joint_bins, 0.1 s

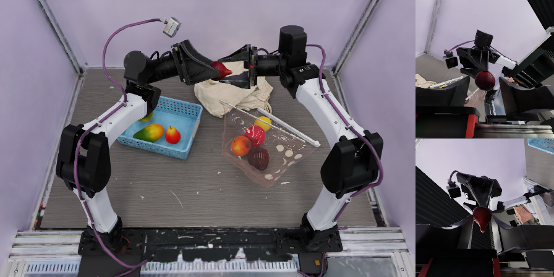R joints 15 100 95 -12 -68 103, 360 -33 398, 9 99 -11, -50 -5 -86, 47. L joints -22 103 81 54 60 -66, 358 -11 405, 8 -96 27, -81 10 58, 77. Camera -181 16 943, 52 -1 -86, -1 -100 0

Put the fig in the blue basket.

128 128 128 128 128 128 76 128 128 128 128 128 128 221
